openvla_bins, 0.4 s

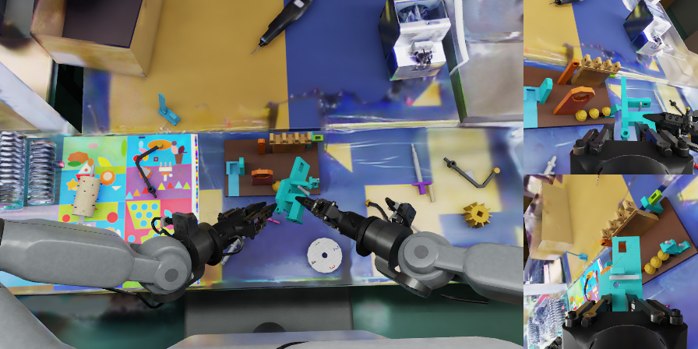R 86 57 982, -65 -30 70, 56 43 71, 20. L 14 66 964, 62 -34 71, 76 7 -64, 30. Camera 1135, 0 -26 -96

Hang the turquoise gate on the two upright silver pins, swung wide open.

128 128 128 128 128 128 0 137 124 138 128 128 128 84
